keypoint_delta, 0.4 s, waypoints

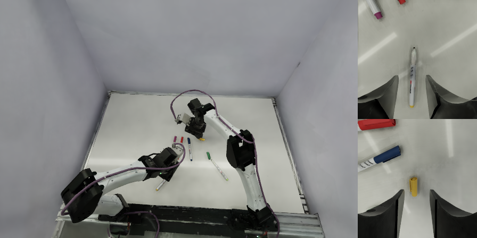R 104 930 537, -20 97 12, 31 -5 95, 37. L -62 928 310, 29 89 36, 81 -3 -58, 38. Camera 978, -1 82 57, 100 1 0

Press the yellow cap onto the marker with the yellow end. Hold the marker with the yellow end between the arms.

R501532502507499479509505488 L504528502480516471478511483
